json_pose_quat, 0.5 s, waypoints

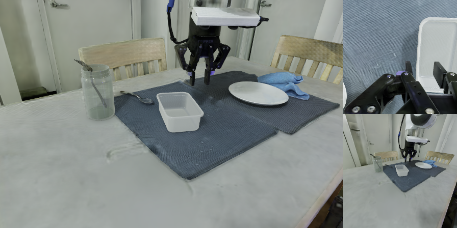R 561 90 119, -1 0 -100, 44 90 0, 37. Camera 180 517 321, 66 -58 -47, -64 -76 4
{"arm": {"position": [0.561, 0.090, 0.119], "rotation": [0.006, -0.227, -0.974, 0.000], "gripper": 0.037}}

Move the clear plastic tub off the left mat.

{"arm": {"position": [0.571, 0.092, 0.043], "rotation": [0.001, -0.228, -0.974, 0.002], "gripper": 0.038}}
